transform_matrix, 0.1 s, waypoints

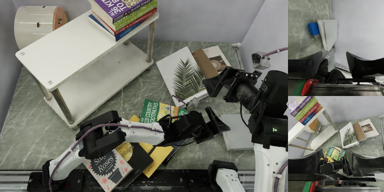R 235 -251 357, 89 34 -31, 20 -89 -41, 86. L 169 -316 118, 37 -86 -35, 0 -38 93, 86. Camera -180 6 957, 52 -4 -86, -1 -100 4
right matrix: 0.414 0.199 0.888 0.235 -0.304 -0.889 0.341 -0.251 0.858 -0.412 -0.308 0.357; gripper: 0.086
left matrix: 0.929 -0.005 0.370 0.169 0.341 -0.377 -0.861 -0.316 0.144 0.926 -0.349 0.118; gripper: 0.086

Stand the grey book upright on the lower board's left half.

right matrix: 0.415 0.194 0.889 0.235 -0.301 -0.893 0.335 -0.251 0.858 -0.407 -0.313 0.358
left matrix: 0.933 0.066 0.353 0.143 0.357 -0.274 -0.893 -0.350 0.038 0.960 -0.279 0.086
